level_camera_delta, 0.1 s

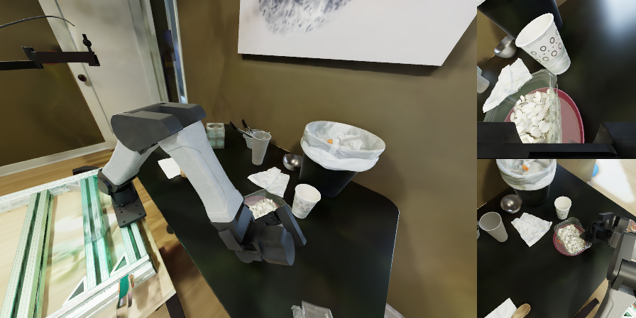R 119 471 294, 60 49 64, 42 49 -76, 31. Camera 514, 4 56 83, 100 -6 0

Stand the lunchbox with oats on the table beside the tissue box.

R503498499500500499501
